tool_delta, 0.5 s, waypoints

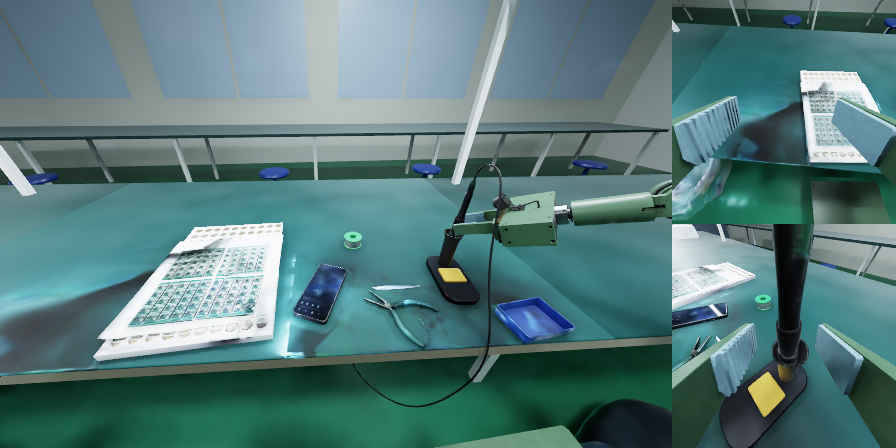R 298 259 433, -66 47 59, 66 -3 75, 54. L -507 121 227, -10 63 77, 99 0 13, 86. Base. Head -6 30. Camera 387, 0 52 86, 100 0 0

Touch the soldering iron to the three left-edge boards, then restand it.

R498502516499500499451 L500500500500500500499 E500500
